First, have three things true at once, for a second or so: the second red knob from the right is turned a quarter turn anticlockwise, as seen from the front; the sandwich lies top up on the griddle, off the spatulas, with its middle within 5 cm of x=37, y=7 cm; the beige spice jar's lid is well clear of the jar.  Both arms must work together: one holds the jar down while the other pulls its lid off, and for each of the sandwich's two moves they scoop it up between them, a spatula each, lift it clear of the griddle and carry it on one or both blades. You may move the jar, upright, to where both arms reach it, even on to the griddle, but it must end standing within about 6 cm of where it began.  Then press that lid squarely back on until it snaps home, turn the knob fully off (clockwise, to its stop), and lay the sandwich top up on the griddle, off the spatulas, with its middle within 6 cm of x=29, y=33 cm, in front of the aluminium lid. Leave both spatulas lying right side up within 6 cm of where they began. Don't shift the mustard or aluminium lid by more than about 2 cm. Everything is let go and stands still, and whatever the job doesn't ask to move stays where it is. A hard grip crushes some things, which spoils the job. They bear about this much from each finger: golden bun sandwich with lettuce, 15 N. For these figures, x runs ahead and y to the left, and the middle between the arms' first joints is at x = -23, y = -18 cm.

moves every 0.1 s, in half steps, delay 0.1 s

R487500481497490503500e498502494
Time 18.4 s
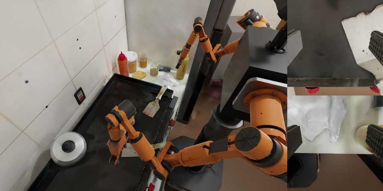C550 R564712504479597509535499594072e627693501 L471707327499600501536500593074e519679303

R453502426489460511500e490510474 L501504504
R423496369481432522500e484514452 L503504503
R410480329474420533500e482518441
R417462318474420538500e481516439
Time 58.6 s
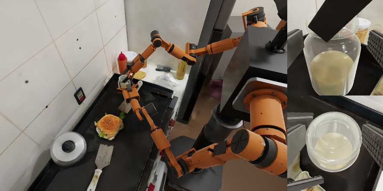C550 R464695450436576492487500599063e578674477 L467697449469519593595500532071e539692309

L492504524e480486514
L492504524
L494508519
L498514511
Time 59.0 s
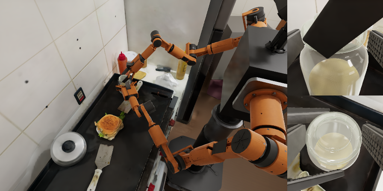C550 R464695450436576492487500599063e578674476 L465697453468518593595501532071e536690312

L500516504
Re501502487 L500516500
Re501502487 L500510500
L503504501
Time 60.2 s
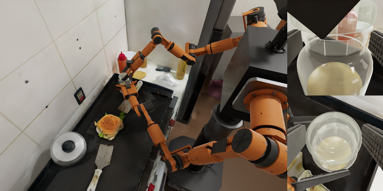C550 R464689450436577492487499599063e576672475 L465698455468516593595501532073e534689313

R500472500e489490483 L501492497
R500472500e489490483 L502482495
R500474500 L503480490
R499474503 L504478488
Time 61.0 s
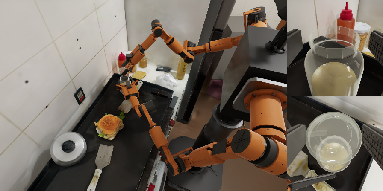C550 R464678449436577492486499599063e571666473 L467693451469518593595501531073e536691310

R501474502 L506486481
R501474502e490488485 L508488480
R500472500e489486483 L508486480
R499472498 L508486480
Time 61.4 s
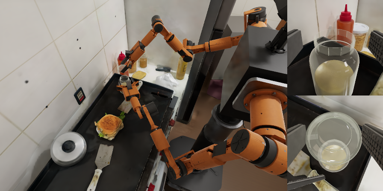C550 R464672450436577492487500599063e569663472 L469690446469518593595501531073e538692306

R498474501 L506486481
R501476502 L506488483
R501488502 L505494490
hold
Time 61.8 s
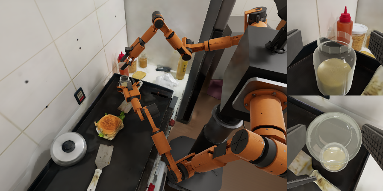C550 R464667450436576492487499599063e567660472 L470687442469518593595501531073e539693303

hold
hold
hold
hold
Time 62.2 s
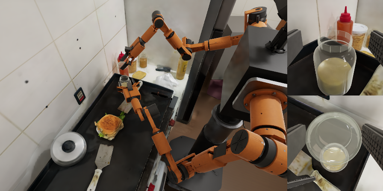C550 R464666450436576492487500599063e567660472 L470688442469518593595501532073e539694303

hold
hold
L504502499502500499500e502502495
L516512492507500502500e520512486
L533526481510498503500e548524474
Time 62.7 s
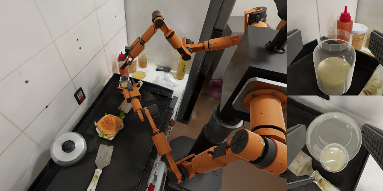C550 R464666450436576492487500599063e567660472 L471689441469516594595501532073e543695301

L548536469513494501500e572532464
L562542453516492503500e596536453
L573544438518488504500e614534445
L579542426518484504500e628526437
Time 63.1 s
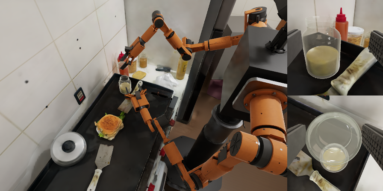C550 R464666450436576492487500599063e567660472 L482695433464505593593500536073e557701293

L583540409517480504500e641516432
L586536393516476503500e648502428
L584530381515472501500e650486427
L582522371510468503500e648470428
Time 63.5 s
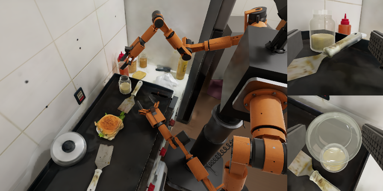C550 R464666450436576492487500599063e567660472 L499702413449491586586498551073e587703279

L578514366505466502500e640458430
L572508366504468500500e628448437
L566504373502470499500e612442445
L558500387498472501500e593442452
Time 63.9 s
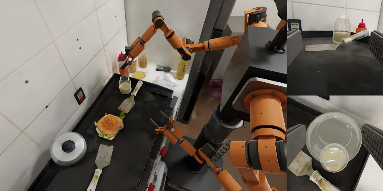C550 R464666450436576492487500599063e567660472 L515704384430486570571498570073e615694265

L548496405498476501500e571448463
L534496430497482499500e552460474
L519498459497490499500e530476484
L509500484e511490494
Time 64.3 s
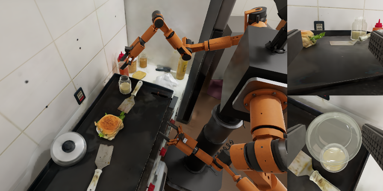C550 R464666450436576492487500599063e567660472 L524703366420487558559500581073e630685258

hold
hold
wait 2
L512542470496496495500e512488491
L545624398489488483500e532460467
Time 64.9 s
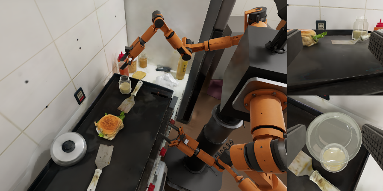C550 R464666450436576492487500599063e567660472 L525706362418488557557500582073e633681255

L576668339482484475500e543438450
L570626361484488480500e533446458
L533550439493494492500e515476482
L505506490
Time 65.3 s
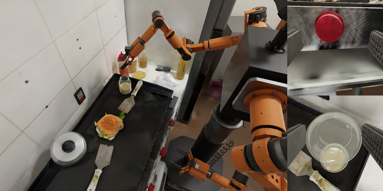C550 R464666450436576492487500599063e567660472 L538732337414505550550500586073e638673248

hold
hold
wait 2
L491500504
L481502507
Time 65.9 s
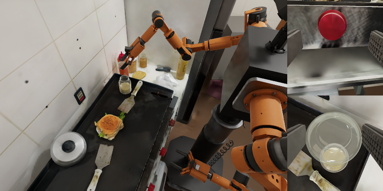C550 R464666450436576492487500599063e567660472 L538731337413505550550500587073e639673248

L487500505
L489500504
L485500506
L485500506
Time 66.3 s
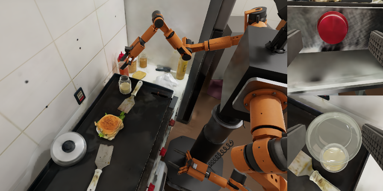C550 R464666450436576492487500599063e567660472 L535731338413505550550500587073e638674249

L487500505
L487500505
L487500505
L489500504
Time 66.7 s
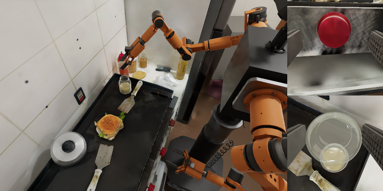C550 R464666450436576492487500599063e567660472 L531731339413505550550500587073e636675250

L489500504500500500493
L491502504500500500493
L493500503500500500495
L493500505
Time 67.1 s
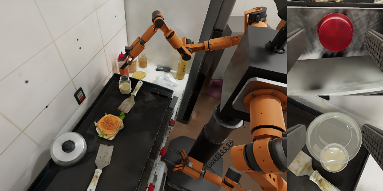C550 R464666450436576492487500599063e567660472 L530732340413505550550500587066e636676251

L493500505
L494500502
L494500502
L495500504
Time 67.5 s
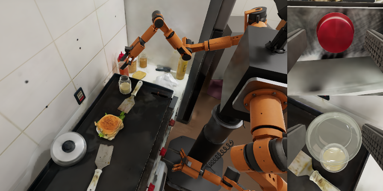C550 R464666450436576492487500599063e567660472 L528732341413505550550500587065e635677251

L494500502
L496500501
L496500501
L496500501
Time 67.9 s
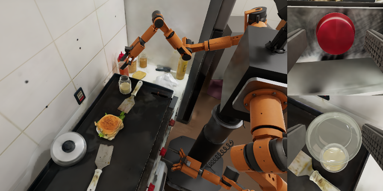C550 R464666450436576492487500599063e567660472 L527732341413505550550500587065e635678252

L494500502
L495500504
L497500503
L496500501
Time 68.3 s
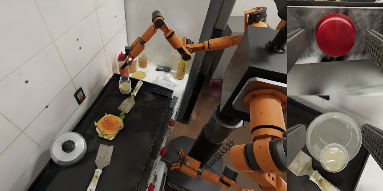C550 R464666450436576492487500599063e567660472 L526732341413505550550500587065e635678252

L494500502
hold
L500500500500500500460
L500500500500500500460
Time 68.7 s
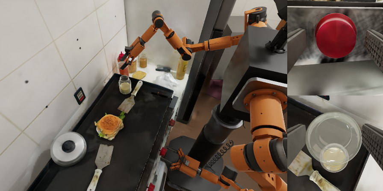C550 R464666450436576492487500599063e567660472 L526732342413505550550500587060e635678253

L500500500500500500460
L500502500500500500460
L500500500500500500460
L500500500500500500460
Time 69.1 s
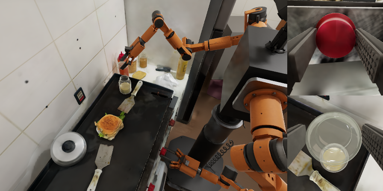C550 R464666450436576492487500599063e567660472 L526732342413505550550500587043e634679252

L500502500530498482490
L501500502562498466490
L500500500569498461490
L497500499567496462490e464508473
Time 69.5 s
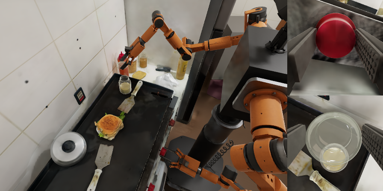C550 R464666450436576492487500599063e567660472 L526732342413505549545465582043e630680249

L498500501567496462490e466508477
L500500500569496461490
L500500500567496462490
L498500501567498462490
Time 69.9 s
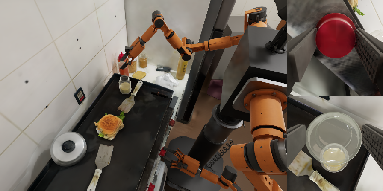C550 R464666450436576492487500599063e567660472 L526732342413505549520413545043e621681243

L498500501569498461490
L500500500567496462490
L500500500535498480490
hold
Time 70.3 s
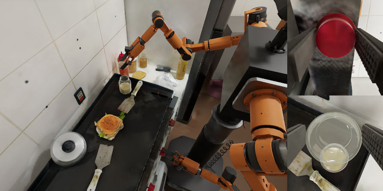C550 R464666450436576492487500599063e567660472 L526732342413505550497400504043e614683239

hold
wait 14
R500510500 L500500500475502514490
R500520500 L498500501451502529490
R502526499 L499500498449502530490
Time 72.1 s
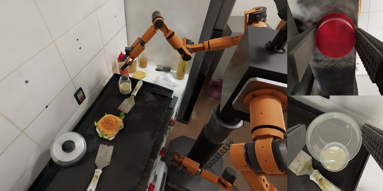C550 R465668449436577492487500599063e567661471 L526732342414505550505402517043e615682240

R502528499 L500500500449502530490
R500528500 L500500500447502530490
R501526502 L500500500447502529490
R503526501 L499500498447502529490
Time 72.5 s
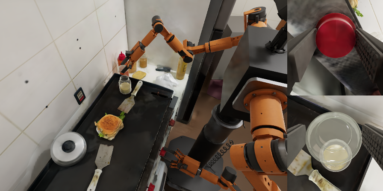C550 R465674449436577491487500599063e570665471 L526732342414505550528421555043e621681243

R501526502 L499500498447502530490
R500528500 L500500500449502530490
R502528499 L500500500447502530490
R502526499 L500500500447502530490
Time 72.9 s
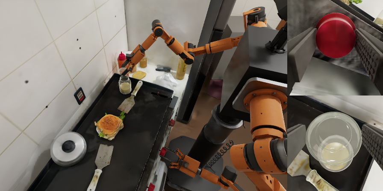C550 R465679449436577491487500599063e572668471 L526732342413505550544459580043e628680247

R501526502 L500500500448502528490
R501528502 L499500498447502529490
R500528500 L500500500447504530490
R500526500 L500500500472502517530
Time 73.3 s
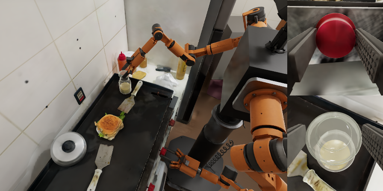C550 R465685449436576491487500599063e575671471 L526732342413505550550505587043e635678253

R500524500 L500500500491500505530
R500522500 L500502500500500500528
R500518500 L500500500500500500510
R501516502
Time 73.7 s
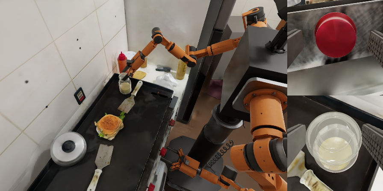C550 R465690449436576491487500599063e577674471 L526732342413505550550515585072e636678254

R500516500
R502516499
R502516499
R501516502 L509500495
